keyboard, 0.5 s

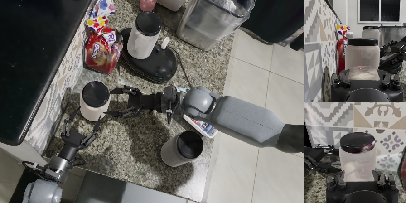R 58 879 311, -88 46 8, 9 0 100, 71. L 4 886 274, 37 3 93, 93 -1 -37, 72. Camera 985, 22 91 34, 97 -24 0

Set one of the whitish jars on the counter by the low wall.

R> d21 f6 w13 e1 l1 x2 L> a15 f5 s8 k1 q1 x2
